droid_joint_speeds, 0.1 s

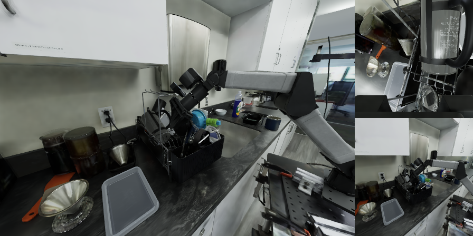R joints 33 136 140 -48 -11 33, 469 372 211, 48 54 -69, 23 -84 -50, 25. Camera 126 618 410, 74 -57 -35, -61 -79 -1

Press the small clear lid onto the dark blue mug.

[0.04, -0.03, -0.44, 0.58, 0.05, -0.05, 0.67]
